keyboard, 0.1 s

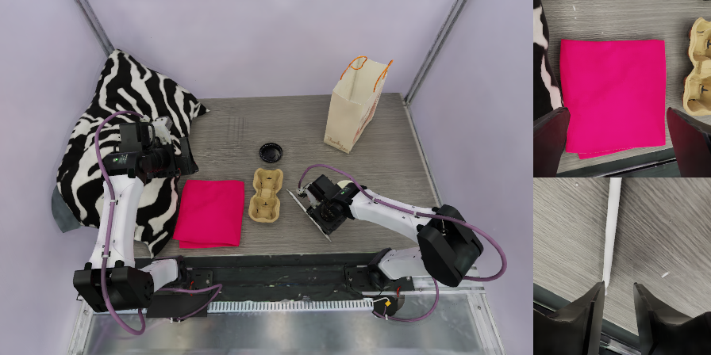R 171 915 334, -14 97 18, 74 -2 67, 26. L -274 721 450, 23 75 62, 97 -25 -5, 87. Camera 952, -3 87 50, 100 3 0

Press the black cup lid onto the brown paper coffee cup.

R> a10 r7 w15 e1 z4
